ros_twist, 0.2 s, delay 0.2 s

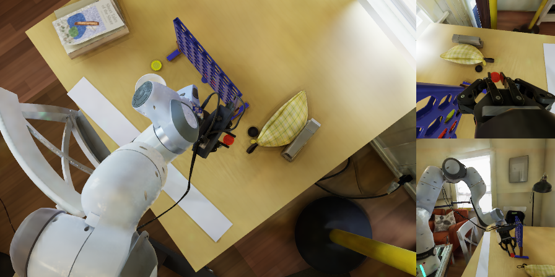R 546 -50 66, 11 -63 -77, -98 5 -17, 31. Camera 400 -70 1266, 10 6 -99, 49 -87 0

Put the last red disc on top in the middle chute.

twist: {linear: {x: 0.013, y: 0.059, z: 0.089}, angular: {x: 0.30, y: -0.38, z: -0.51}}
gripper: {position: 0.017}
